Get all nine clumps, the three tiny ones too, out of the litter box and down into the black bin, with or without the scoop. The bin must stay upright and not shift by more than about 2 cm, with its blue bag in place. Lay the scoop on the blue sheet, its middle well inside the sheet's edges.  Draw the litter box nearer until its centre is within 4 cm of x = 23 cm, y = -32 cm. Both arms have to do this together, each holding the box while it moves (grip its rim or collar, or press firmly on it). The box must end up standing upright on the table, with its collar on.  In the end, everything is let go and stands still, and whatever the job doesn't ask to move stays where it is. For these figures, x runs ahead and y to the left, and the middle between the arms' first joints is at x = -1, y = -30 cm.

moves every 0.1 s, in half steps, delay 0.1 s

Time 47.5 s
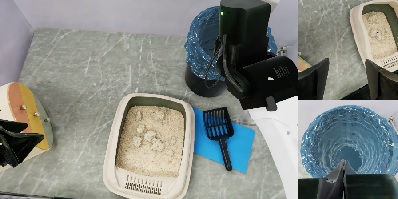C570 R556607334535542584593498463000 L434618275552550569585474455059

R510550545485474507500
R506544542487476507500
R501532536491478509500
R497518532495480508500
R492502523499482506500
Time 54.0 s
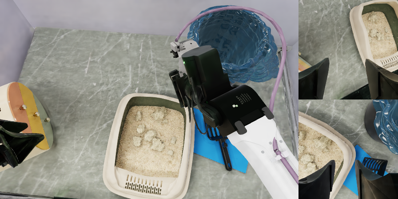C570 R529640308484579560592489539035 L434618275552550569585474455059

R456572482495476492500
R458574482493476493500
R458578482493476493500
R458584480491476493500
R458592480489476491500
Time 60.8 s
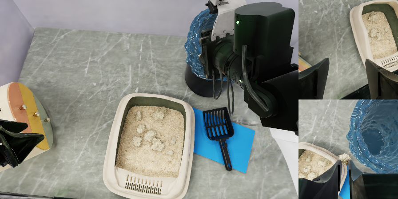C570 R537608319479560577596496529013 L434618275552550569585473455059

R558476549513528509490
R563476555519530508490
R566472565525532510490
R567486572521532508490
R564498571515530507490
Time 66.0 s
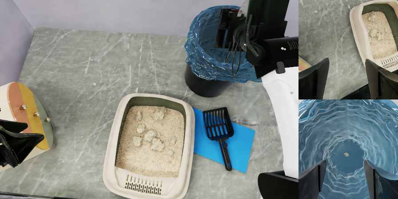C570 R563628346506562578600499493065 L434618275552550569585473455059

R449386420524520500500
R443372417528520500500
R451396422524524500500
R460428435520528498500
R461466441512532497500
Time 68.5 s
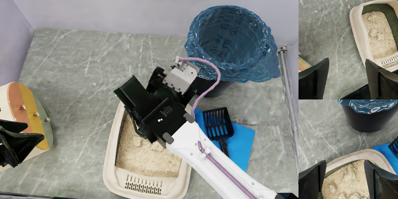C570 R519642309543551574583509445065 L434618275552550569585473455059

R487580469498514498500
R487578469498514496500
R485576469498514498500
R485578469498512496500
R487580467496512496500
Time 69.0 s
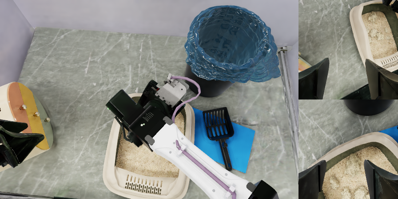C570 R514656305545555570579513440065 L434618275552550569585473455059

R489580469496512496500
R489580471496512498500
R498584476496510496500
R504586482496508496500
R509582493496506496500
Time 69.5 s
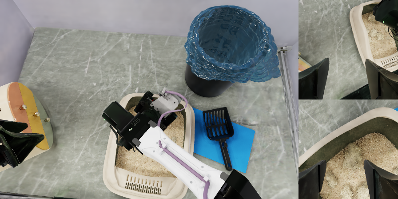C570 R511670302549556567574514434065 L434618275552550569585473455059

R510572503
R511560511
R509540509
R511534509
R515532509495500494500
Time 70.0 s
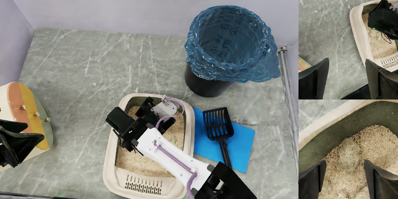C570 R511680302549557566573515433065 L434618275552550569585473455059

R521536506495500492500
R522538504493498491500
R522536502493498491500
R518534502491498491500
R518532504493498491500
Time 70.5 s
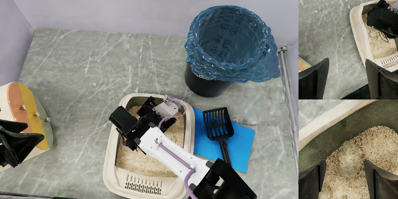C570 R512684304548557567572517433065 L434618275552550569585473455059

R518528502491498491500
R518524498491498489500
R516518497491498489500
R516518495493498489500
R514516495493498489500
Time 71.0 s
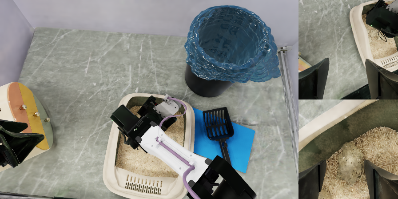C570 R512685305548557567572517433065 L434618275552550569585473455059

R514514495493498491500
R514514495493498491500
R514508495495500492500
R512504495495500494500
R508502495
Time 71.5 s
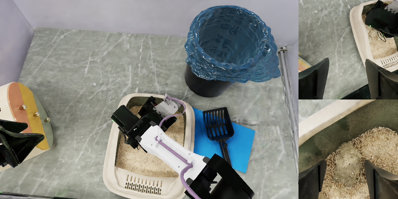C570 R513687305549557566573514434065 L434618275552550569585473455059

R506500497
R504500498
R504500498
hold
hold
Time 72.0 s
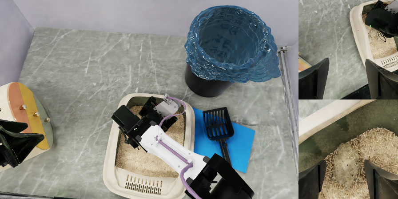C570 R514687305550557565574512434065 L434618275552550569585473455059

hold
hold
R502504502502500500460
R506508501502500500460
R504506502502500500460
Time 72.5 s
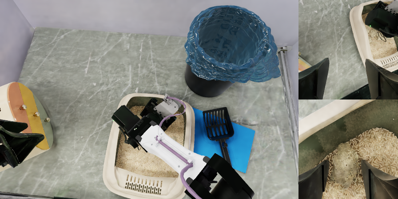C570 R514688304550557565574512433048 L434618275552550569585473455059

R504504504502500502460
R502504502500500502460
R502504502500500500460
R502504500
R502504500
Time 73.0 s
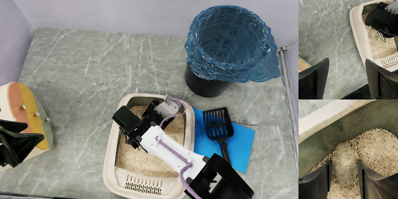C570 R515688305550556566574512433041 L434618275552550569585473455059

R502504500
R502504500
R502504500
R502504498
R502504498
R502504498
R502504498
R502504498
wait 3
R497488492
R491474485
R479428472
R470384458
R475340464504494496490
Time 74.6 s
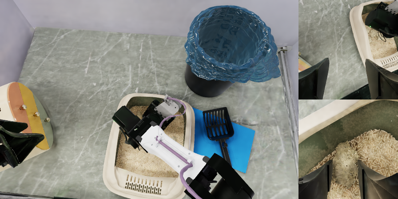C570 R516687304552556564574509433041 L434618275552550569585473455059

R470350481510494503490
R477328490518490500490
R492314503524488494490
R493342507522488494490
R497324510525484490490
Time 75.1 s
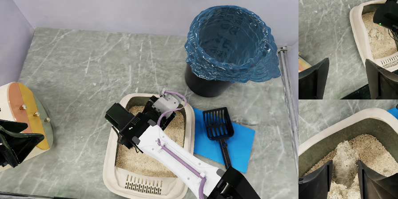C570 R514669301552555565576505435041 L434618275552550569585473455059

R495356506523488492490
R497334510525486490490
R501310512529484487490
R499332508527486490490
R498358504526490496490
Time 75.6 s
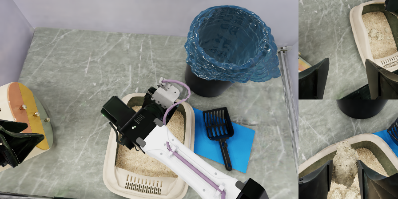C570 R515652303551548571581501441041 L434618275552550569585473455059

R504348504526490494490
R506326505527486490490
R503338506525488492490
R517312513531486491490
R517346509530492497490
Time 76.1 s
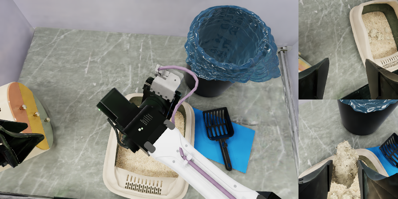C570 R517636305549541577585496448041 L434618275552550569585473455059

R526332518532488493490
R519358514530492499490
R539354529526490502490
R555354537522486504490
R564370543515484507490
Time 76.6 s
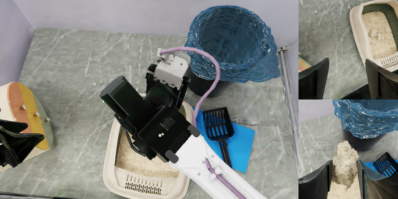C570 R521620309545533583589492455041 L434618275552550569585473455059

R560384543511480511490
R548404540507478515490
R536418539505474516490
R534422539508474517490
R536416541510474521490
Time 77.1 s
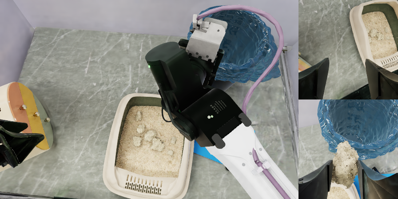C570 R536613318541537583591487461041 L434618275552550569585473455059

R536408541514476523490
R536402541516476525490
R532408543516474523490
R528422546516474521490
R524440548512474519490
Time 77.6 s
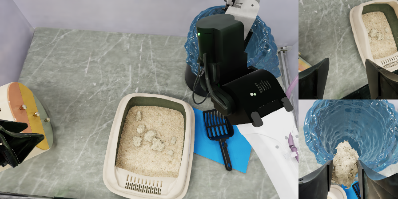C570 R550611326532545583594490469041 L434618275552550569585473455059

R519458553508474517490
R509474557505474516490
R505492556501476514490
R498508550497476512490
R494510549497478512490
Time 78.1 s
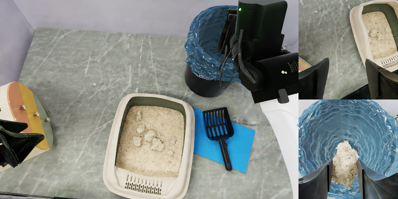C570 R560615335523552582597494477041 L434618275552550569585473455059

R492502545501480512490
R490494541505482512490
R487482535507484511490
R482464528513486509490
R480458528515488509490
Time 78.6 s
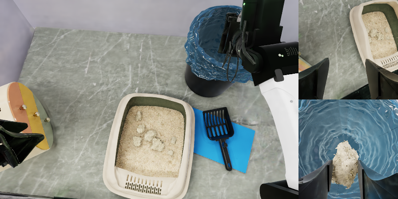C570 R563626341516562577599495484041 L434618275552550569585473455059

R480458524515490509490
R482460526515490509490
R486462527515492509490
R486462525513492507490
R486458525515494507490
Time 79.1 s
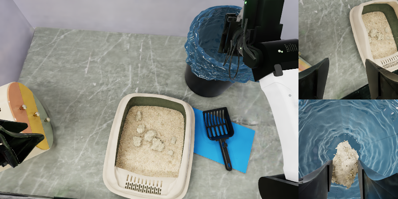C570 R564630343512565575599496488041 L434618275552550569585473455059

R484456527515494507490
R484456521517494507490
R482450520517494507490
R481448518519494506490
R481446518519496506490
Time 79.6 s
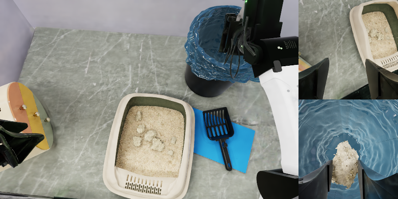C570 R564631344511566574599496489041 L434618275552550569585473455059

R481446518519496506490
R481446518519496506490
R483450516517496507490
R485460513514498505490
R489474511510498503490
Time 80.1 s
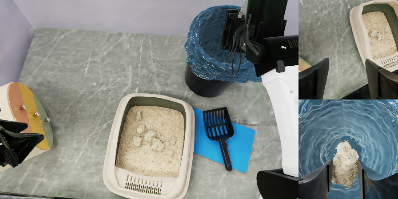C570 R564627345509563577600498491041 L434618275552550569585473455059

R493486507506500501490
R496490504
R498492502
hold
hold
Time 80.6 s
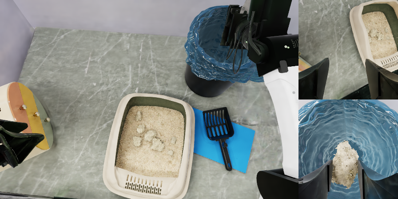C570 R563624347508560579600499491041 L434618275552550569585473455059

R500504500
R500504500
R500504500
R500504498
R500506500
R500506498
R500506500
R500506500
R500504498500500500528
R500504498500500500527
R500504500500500500526
R500506498
R502508496
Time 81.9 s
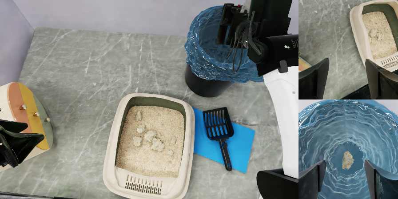C570 R563624347508560580600499491067 L434618275552550569585473455059

R500506496
R500500496
R490470477502496500500
R480448458504492500500
R466424431506486499500
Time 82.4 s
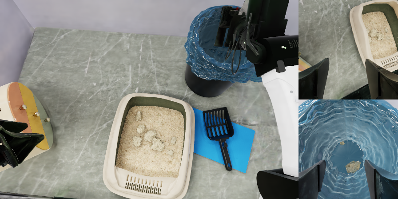C570 R563626347508561579600499491067 L434618275552550569585473455059

R456402407508482501500
R453402402508480499500
R454418408506478499500
R452452416496476498500
R449484422484472495500
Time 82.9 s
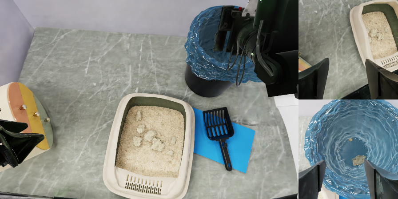C570 R555610334501555584600501498067 L434618275552550569585473455059

R443506427477470494500
R441508423477468494500
R439502423482468496500
R441498423484468495500
R445500420486470495500
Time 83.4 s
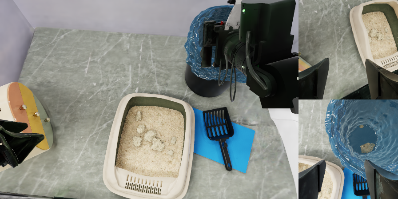C570 R544613324491564577599500512067 L434618275552550569585473455059

R449506418486470495500
R453522420485472493500
R457534423483474493500
R460546429483476491500
R462548437485476491500
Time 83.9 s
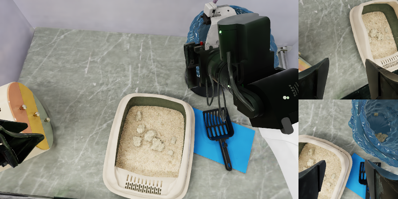C570 R534617313483570569597499525067 L434618275552550569585473455059

R467548441487476493500
R467544447492478495500
R468538451494478497500
R464536453496478496500
R462536455494478497500
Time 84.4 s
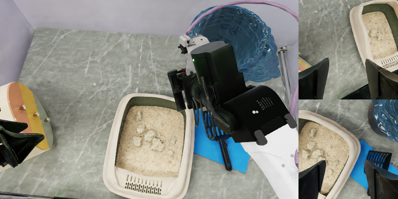C570 R528630302480578559594498535067 L434618275552550569585473455059

R462540455494478497500
R464542455494478497500
R466544453492478497500
R466542455492478497500
R464540455492478497500
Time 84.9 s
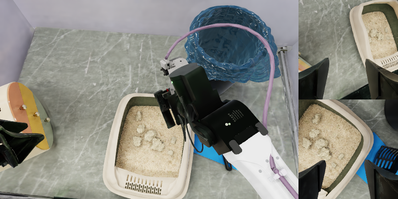C570 R522642294478583551590497543067 L434618275552550569585473455059

R464542455492478497500
R464544453492476497500
R466546453492478497500
R466550453490478497500
R466552455490478497500
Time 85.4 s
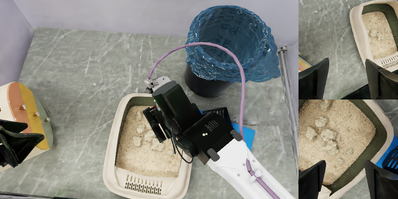C570 R515652286477587543585497552067 L434618275552550569585473455059

R468556459488478497500
R471564462488478495500
R473572464485478493500
R477582468485480493500
R479590472488484495500
